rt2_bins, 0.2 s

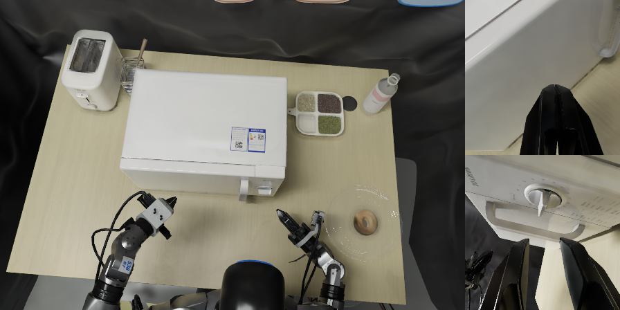R 260 -78 128, 67 73 8, 24 -12 -96, 25. L 248 210 233, 73 -46 -50, -63 -74 -24, 0. Camera 76 56 1138, 32 1 -95, 8 -100 1

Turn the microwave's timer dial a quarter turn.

0 127 127 128 125 126 129 174 128 128 128 128 128 128 255
